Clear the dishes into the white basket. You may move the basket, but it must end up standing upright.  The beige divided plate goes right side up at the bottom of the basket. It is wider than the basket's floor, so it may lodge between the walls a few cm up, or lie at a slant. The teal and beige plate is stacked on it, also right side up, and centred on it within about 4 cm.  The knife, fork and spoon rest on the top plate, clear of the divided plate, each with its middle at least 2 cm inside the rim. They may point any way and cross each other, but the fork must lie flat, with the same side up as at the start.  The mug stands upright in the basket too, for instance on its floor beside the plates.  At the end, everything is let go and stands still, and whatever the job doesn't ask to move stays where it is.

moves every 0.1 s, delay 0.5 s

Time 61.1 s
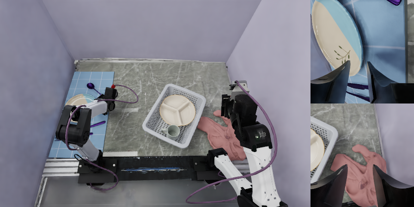C559 R589664349521547586596475490046 L415734377449572548574565481030

L497515497495505499500
L501518496495505498500
L504519496496505498500
L505519495496505498500
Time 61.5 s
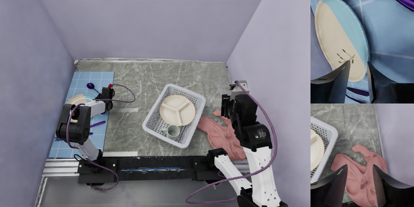C559 R589664349521547586596475490046 L411735379448570549574566485030

L505518493495505498500
L506517492495505497500
L506517491494504497500
L507517491494504497500
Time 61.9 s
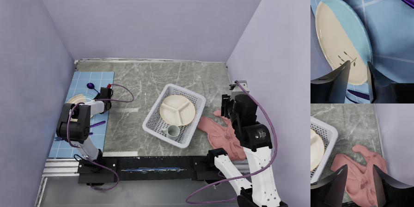C559 R589664349521547586596475490046 L408736380447570549573566484030

L506517491494504497500
L506516490494504497500
L505515490494504497500
L505514490493503497500
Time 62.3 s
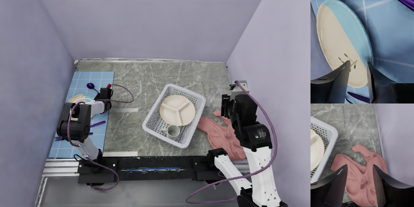C559 R589664349521547586596475490046 L408737380447568550572567485030

L506514490493503497500
L506514490493503497495
L506513490493502497495
L505513490494502497490
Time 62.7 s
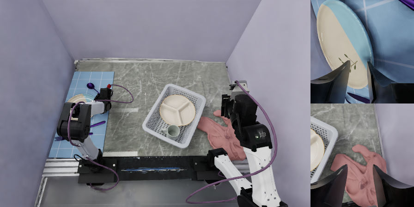C559 R589664349521547586596475490046 L408737381446568550572568485030

L505511491494502497490
L504510491495502497490
L503507493496501498491
L502506494496501499493
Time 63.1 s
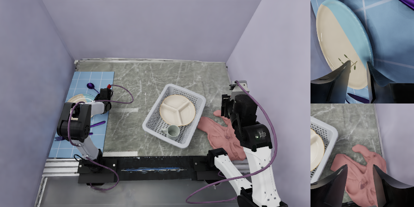C559 R589664349521547586596475490046 L408737380446568551572568485029

L501505494497500499495
L500503494497500500495
L499502495
L498501496
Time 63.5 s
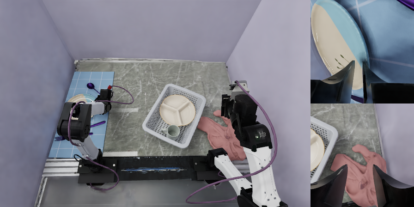C559 R589664349521547586596475490046 L408739380449570550573566482012

L498501496
L498501496
L499501496
L499500497
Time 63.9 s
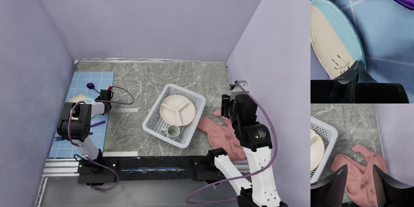C559 R589664349521547586596475490046 L409740379451572549574564480000

L499500497
L499500497
L499500498
L499500498
L499500498
L499500498
L500490497
L501479497
L509472494
L517465494
L521464501505499501500
L520463509509499501500
L514465514512497501500
L510466516513497502500
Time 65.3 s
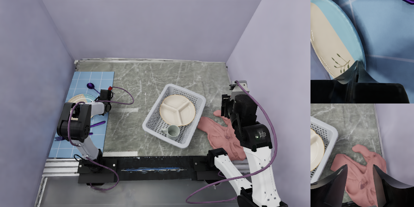C559 R589664349521547586596475490046 L409740378451573548574564479000

L509466518514497502500
L508463521515497502500
L507461523516497502500
L506461525517497503500
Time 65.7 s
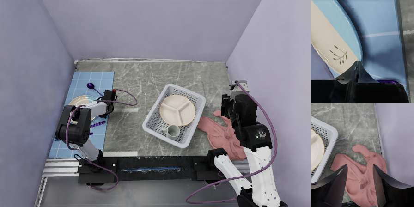C559 R589664349521547586596475490046 L415738370453578540574560470000

L504462526517497503500
L501464527517497503500
L499464527517497503500
L499465528517498504500
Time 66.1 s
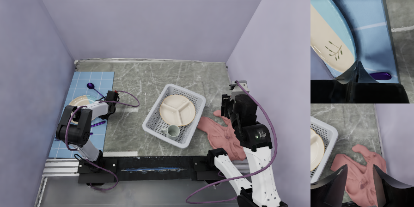C559 R589664349521547586596475490046 L418738367453580537575558468000

L499465528517498504500
L499468526516498503500
L499477519512498503500
L498489510507499502500
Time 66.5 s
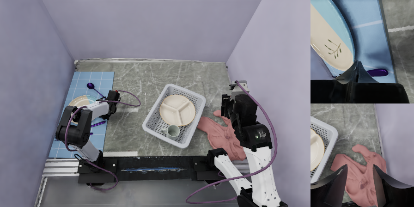C559 R589664349521547586596475490046 L419738367454580537575558468000

L498498503
L499502500
L500503498
L500504497
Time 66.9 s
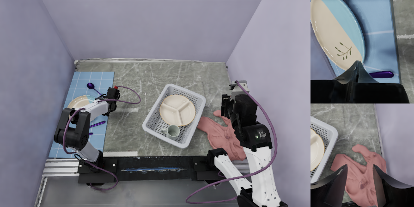C559 R589664349521547586596475490046 L420730372452575545575562476000

L500504497
L500504497
L500504497
L500504497
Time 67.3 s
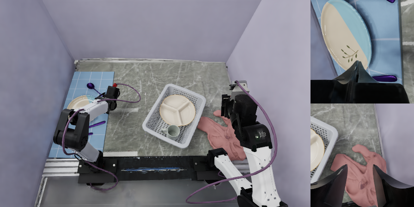C559 R589664349521547586596475490046 L419728375450572549574564480000

L500504497
L500504497
L500503498
L500502499
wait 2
L501504499499500500531
L503507498499500500531
L504509497499500500525
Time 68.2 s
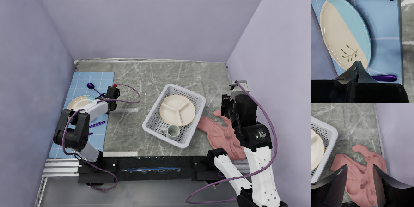C559 R589664349521547586596475490046 L419728374450572548574565480000

L504510498
L503511498
L503511499
L503512498
L503510499
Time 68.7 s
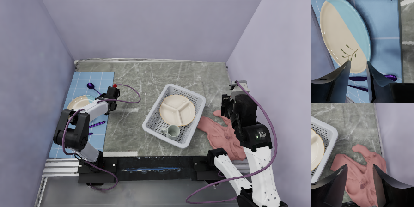C559 R589664349521547586596475490046 L419729374450572548574565479029

L502511499
L501511500
L501512500
L501511500
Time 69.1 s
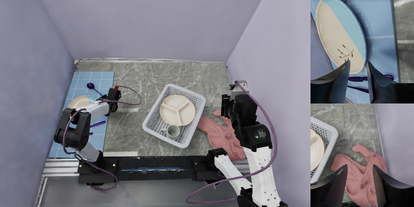C559 R589664349521547586596475490046 L420731373451573548573564477030

L500510500
L500510501
L499511501
L499511501
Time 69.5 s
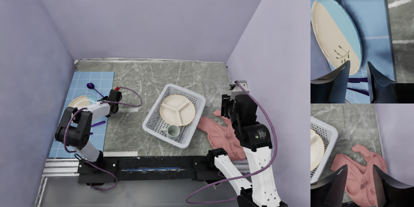C559 R589664349521547586596475490046 L421734373451573548573564477030

L499511500
L499510501
L499511501
L499510501
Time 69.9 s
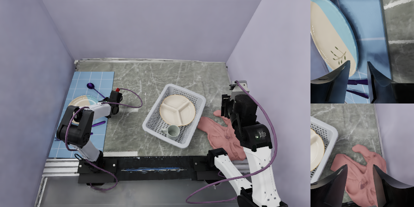C559 R589664349521547586596475490046 L421736373451573548573564477030

L499507500
L499508499
L500508498
L500508498
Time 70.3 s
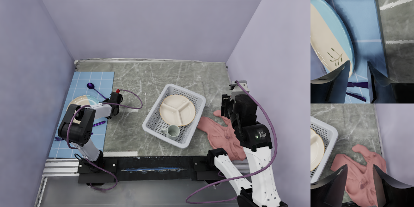C559 R589664349521547586596475490046 L421739373451573548573564477030

L500508498
L500500500500500500500
L500500500
hold
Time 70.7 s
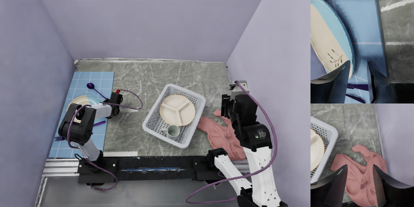C559 R589664349521547586596475490046 L421739373450572549573565478030

hold
L494500500499500499500
L488499501498499498500
L488500500498499498500
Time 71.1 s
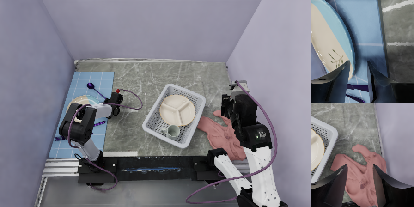C559 R589664349521547586596475490046 L420739374449571549572566480030

L487500502498500497500
L487500502498500498500
L487500502498501498500
L490500501
L493504500
L496507498
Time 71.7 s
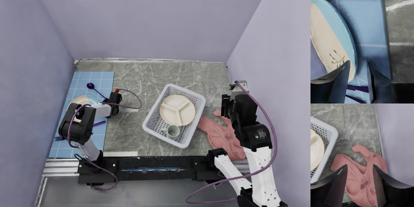C559 R589664349521547586596475490046 L419739374449571549572566480030

L497509498
L497512498
L496512497
L496512497497500498500
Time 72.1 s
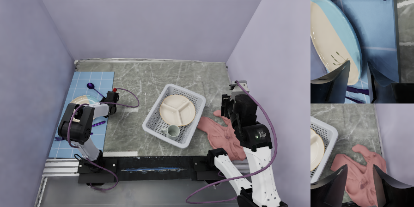C559 R589664349521547586596475490046 L416739375449571549573565480030

L497512496497500498500
L497512495496500497500
L498512494496500497500
L498512494496500497500
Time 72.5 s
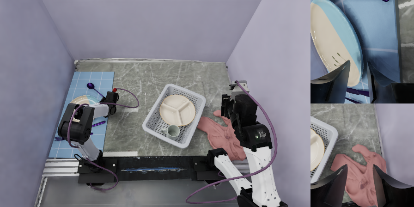C559 R589664349521547586596475490046 L416739376449570550572566480030

L498512494495500497500
L498512494495500497500
L498512494495500497500
L495512495495500497500
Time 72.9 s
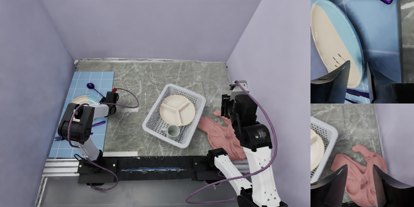C559 R589664349521547586596475490046 L415739376449569551572567481030

L492512495495500497500
L491512496495500497500
L493512495495500497500
L496512494494501498500
L497512493494501498500
L497512493494501498500
L497512493494501498500
L497512493495501498500
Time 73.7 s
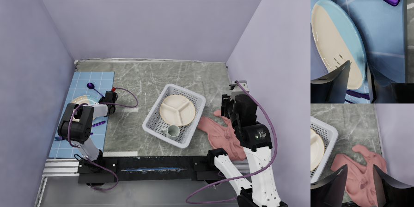C559 R589664349521547586596475490046 L414739377448569551572567483030

L497512493495501497500
L497512493495500497500
L497512492495500497495
L498512492495500497495
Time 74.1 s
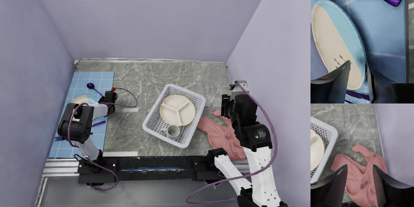C559 R589664349521547586596475490046 L414739377448569551572567482030

L497512492495500497490
L497511493495500498490
L496510493495499498490
L496508493495499499491
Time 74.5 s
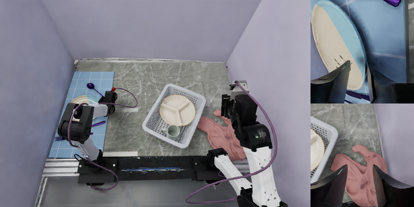C559 R589664349521547586596475490046 L414739377448569551572567482030

L497506493496499499492
L496506493496499500494
L495505494497499500495
L495504494497499500495
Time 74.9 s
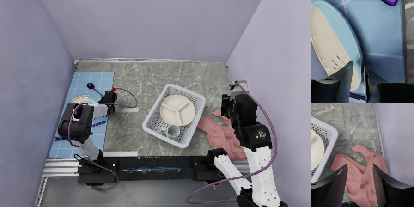C559 R589664349521547586596475490046 L414740377450570551573566481017

L495504494497499500495
L495504494497499500495
L495504494497499500505
L495504494497499500500
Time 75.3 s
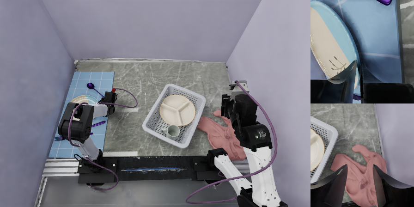C559 R589664349521547586596475490046 L414741377452571551574564479008

L495504494497499500500
L495504494497499500500
L495505494497499500500
L495504494497499500500
L495504494497499500500
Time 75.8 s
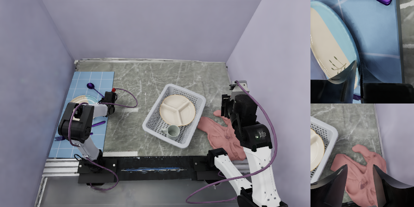C559 R589664349521547586596475490046 L414741377452571551574564479008

L495504494497498500500
L496492495499499504490
L497480497501499508492
L497467498502500512493
L496454499504499516493
L496439502507499518494
L495425506510498521494
L493432509511498518495
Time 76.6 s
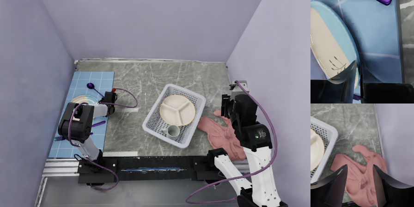C559 R589664349521547586596475490046 L414741377452571551573565479008

L490439512512496517495
L487448513512495515495
L487454512510495514495
L488455513511496513495
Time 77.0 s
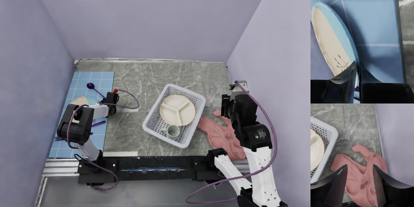C559 R589664349521547586596475490046 L416738374448570549569568475005

L489454514511496513495
L489457513512496512495
L489464509510495511495
L489477502506495510495
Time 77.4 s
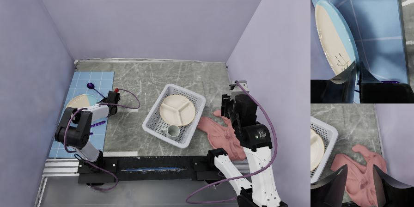C559 R589664349521547586596475490046 L416733373446568550565571474006

L490489498503495508495
L492496497501496506495
L495498498501497504495
L497500499501498502495
